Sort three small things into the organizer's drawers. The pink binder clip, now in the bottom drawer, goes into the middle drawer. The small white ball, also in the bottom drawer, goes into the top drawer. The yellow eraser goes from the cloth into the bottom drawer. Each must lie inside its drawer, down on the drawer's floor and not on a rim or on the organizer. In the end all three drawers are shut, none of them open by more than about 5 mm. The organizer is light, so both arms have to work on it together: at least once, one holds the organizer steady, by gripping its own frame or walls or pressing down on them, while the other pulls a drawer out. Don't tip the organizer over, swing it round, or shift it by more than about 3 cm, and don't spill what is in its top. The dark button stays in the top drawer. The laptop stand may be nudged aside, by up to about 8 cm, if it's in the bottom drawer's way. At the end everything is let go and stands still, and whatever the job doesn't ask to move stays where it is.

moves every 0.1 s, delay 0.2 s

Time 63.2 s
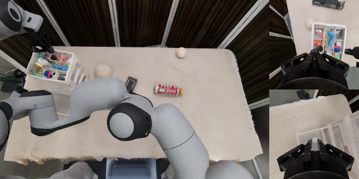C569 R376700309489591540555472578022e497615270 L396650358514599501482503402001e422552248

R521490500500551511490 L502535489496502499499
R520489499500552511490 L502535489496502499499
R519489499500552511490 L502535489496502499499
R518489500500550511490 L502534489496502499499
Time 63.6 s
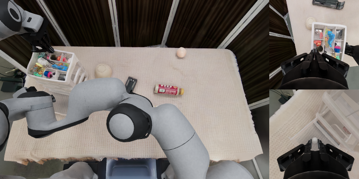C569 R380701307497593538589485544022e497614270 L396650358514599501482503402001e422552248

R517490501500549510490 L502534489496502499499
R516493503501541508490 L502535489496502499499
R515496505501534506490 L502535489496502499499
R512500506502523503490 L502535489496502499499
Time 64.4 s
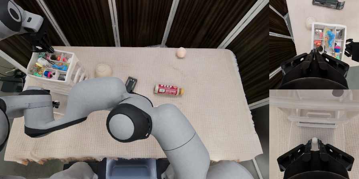C569 R385703306505594532599500485022e497614270 L396650358514599501482503402001e422552248

R503502508503505499490 L502535489496502499499
R502499508503504499490 L502535489496502499499
R501497508503504500490 L502535489496502499499
R501497507503504500490 L502535489496502499499
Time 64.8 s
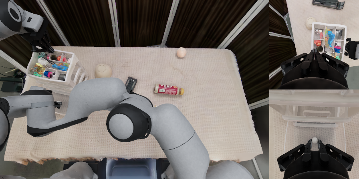C569 R386705306506595532599500483022e497615270 L396650358514599501482503402001e422552248

R501497506503504499490 L502535489496502499499
R501497506503504499490 L502535489496502499499
R501497505503503499490 L502535489496502499499
R502497503503502499490 L502535489496502499499
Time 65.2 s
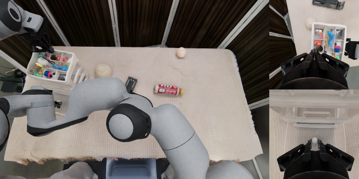C569 R386705307506594532598500482022e497615270 L396650358514599501482503402001e422552248

R502498502 L502535489496502499499
R502497502 L502535489496502499499
R502497502 L502535489496502499499
R502497502 L502535489496502499499
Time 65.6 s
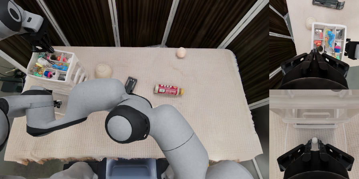C569 R386705308507594533598500480022e496615269 L396650358514599501482503402001e422552248

R502497502 L502535489496502499499
R501498502 L502535489496502499499
R501498501 L502535489496502499499
L502535489496502499499
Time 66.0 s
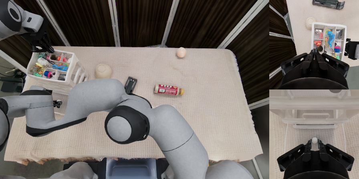C569 R386705308507594534598499480022e496615269 L396650358514599501482503402001e422552248

L502535489496502499499
L502535489496502499499
L502535489496502499499
L502535489496502499499
L502535489496502499499
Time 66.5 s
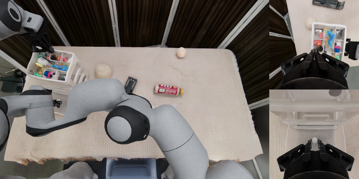C569 R386705308507594535598500480022e496615269 L396650358514599501482503402001e422552248

L502535489496502499499
L502535489496502499499
L502535489496502499499
L502535489496502499499
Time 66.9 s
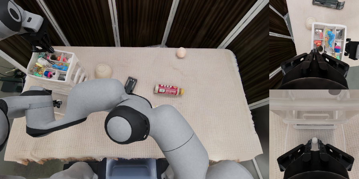C569 R386705308508593535598499480022e496614269 L396650358514599501482503402001e422552248

R501500501499501500516 L502535489496502499499
R501500501499500500516 L502535489496502499499
R500500500499500500516 L502535489496502499499
R500499500499500500509 L502535489496502499499
L502535489496502499499
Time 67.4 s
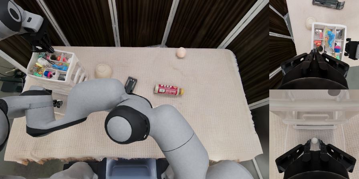C569 R387704308508593535598499480038e496614269 L396650358514599501482503402001e422552248

L502535489496502499499
R500498498 L502535489496502499499
R500496497 L502535489496502499499
R500490494 L502535489496502499499
R501485491 L502535489496502499499
R502476492502500500500 L502535489496502499499
R503469493505501499500 L502535489496502499499
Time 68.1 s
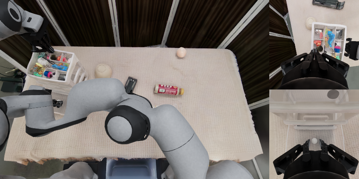C569 R386703308507593535598500480038e497613269 L396650358514599501482503402001e422552248

R504457499512501498500 L502535489496502499499
R504449504517501496500 L502535489496502499499
R503446509520501496500 L502535489496502499499
R502446513520501496500 L502535489496502499499
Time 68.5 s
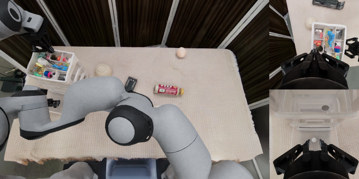C569 R387692308509590542598499480038e497607268 L396650358514599501482503402001e422552248

R503457518516500497500 L502535489496502499499
R504468523511500498500 L502535489496502499499
R505482525506500499500 L502535489496502499499
R505492526503500499500 L502535489496502499499
